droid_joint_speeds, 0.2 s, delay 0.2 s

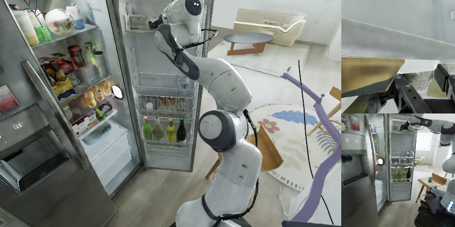R joints -68 37 73 -57 -34 138 -4, 756 -341 1481, 89 -15 -42, 17 99 1, 48. Camera -66 218 1762, 59 -46 -66, -62 -78 -1

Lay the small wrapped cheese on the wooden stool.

[-0.02, 0.02, 0.04, -0.01, -0.06, 0.00, 0.03, 1.00]
